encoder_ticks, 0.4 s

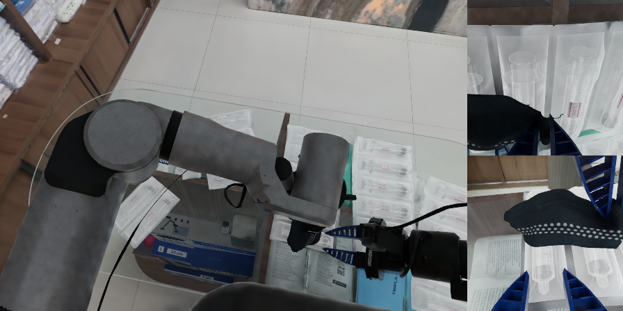R joints -3 -64 12 -107 68 -64 8, 280 -172 12, 7 81 -58, 100 -9 0, 29. L joints -106 23 -88 -91 -94 -63 86, 347 -122 50, 19 -18 -97, 98 2 19, 9. Camera 130 20 730, 41 7 -91, 18 -98 0
2017,1323,2180,832,2817,1324,2135,29,846,2315,1050,1011,981,1334,3029,9

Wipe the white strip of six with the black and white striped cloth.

2017,1323,2180,832,2817,1324,2135,0,887,2326,1046,1061,864,1381,3067,0
